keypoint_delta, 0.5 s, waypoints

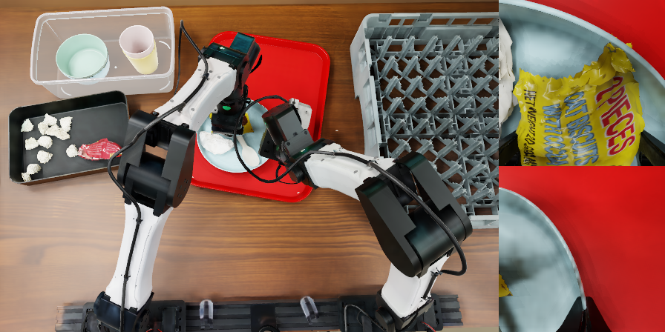R 62 892 364, -18 83 52, 93 32 -19, 3. L -40 893 413, 0 100 0, 10 0 100, 69. Camera 914, 0 95 32, 100 0 0

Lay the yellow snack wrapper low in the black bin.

R500500500504502499496499501 L500502499499501490501499506
